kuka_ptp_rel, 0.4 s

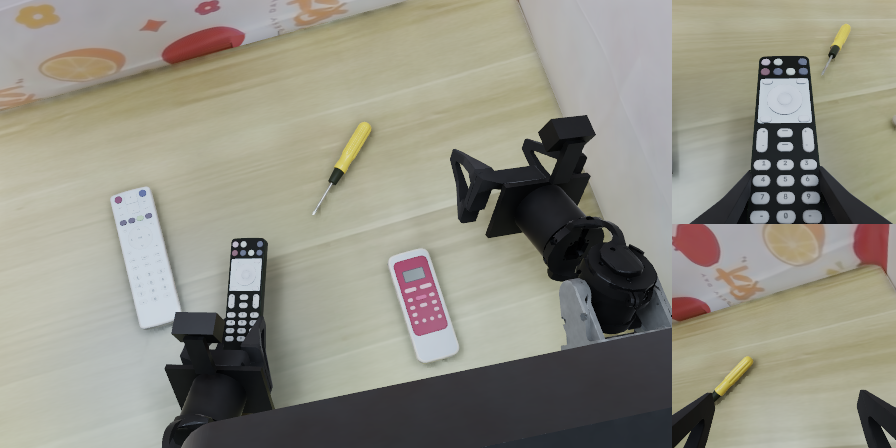R joints 29 -1 -2 127 -20 -37 3, 441 -196 138, 87 20 -45, 4 -94 -33, 89. L joints -43 10 -9 -128 13 29 3, 328 109 69, 76 -35 -55, -27 -94 23, 38. Camera 150 43 980, 29 -6 -96, -22 -98 0

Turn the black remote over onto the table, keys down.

R: PTP_REL {A1 -2.56, A2 1.53, A3 2.15, A4 -1.33, A5 -13.28, A6 -4.76, A7 -1.58}
R: GRIP(64.2)
L: PTP_REL {A1 0.56, A2 -3.89, A3 5.22, A4 -1.84, A5 13.49, A6 4.57, A7 5.11}
L: GRIP(0.0)
